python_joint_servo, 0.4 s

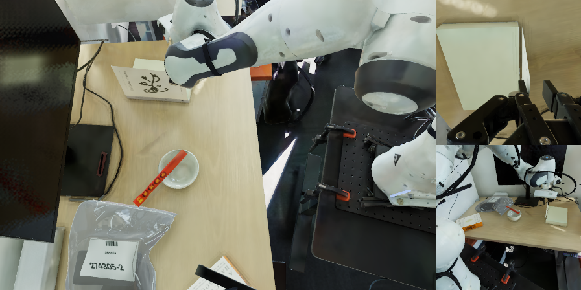R joints 13 40 -25 -99 36 150 -41, 725 -119 173, 29 1 -96, -9 100 -2, 26. Camera 451 376 950, 10 -37 -93, -97 -25 0
arm.servo_j([0.224, 0.703, -0.431, -1.732, 0.634, 2.622, -0.714])
arm.gripper.move(0.026)

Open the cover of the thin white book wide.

arm.servo_j([0.220, 0.686, -0.441, -1.743, 0.632, 2.570, -0.748])
arm.gripper.move(0.000)
